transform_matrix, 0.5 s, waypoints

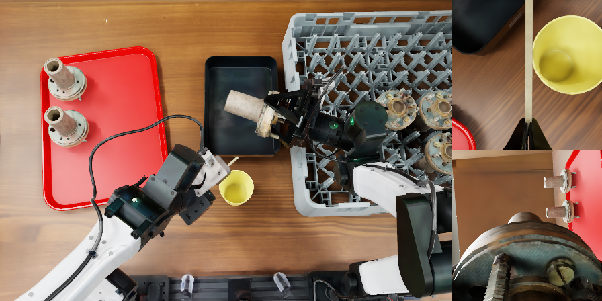R 340 -64 213, 36 93 -2, -5 -1 -100, 93. L 207 74 126, 32 -35 -88, -77 -63 -2, 4. Camera 42 30 909, 30 -1 -95, -3 -100 0
right matrix: 0.933 -0.046 0.356 0.340 -0.357 -0.007 0.934 -0.064 -0.040 -0.999 -0.023 0.213; gripper: 0.093
left matrix: 0.550 -0.773 0.318 0.207 -0.687 -0.635 -0.354 0.074 0.475 -0.024 -0.880 0.126; gripper: 0.004

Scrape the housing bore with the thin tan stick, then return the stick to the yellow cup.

right matrix: 0.933 -0.047 0.356 0.340 -0.357 -0.008 0.934 -0.064 -0.041 -0.999 -0.024 0.213; gripper: 0.053
left matrix: 0.259 -0.927 0.272 0.264 -0.836 -0.356 -0.418 0.109 0.484 -0.119 -0.867 0.165; gripper: 0.000
